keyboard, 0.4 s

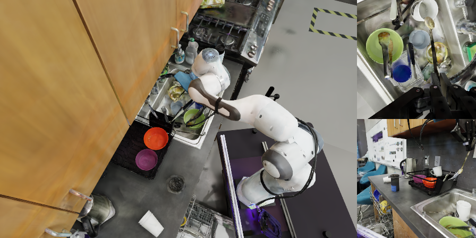R 58 994 707, -19 95 25, -63 -31 71, 8. Camera 1445, 0 89 46, 100 0 0

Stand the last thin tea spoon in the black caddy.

> a21 f1 s40 i1 q2 l2 x8
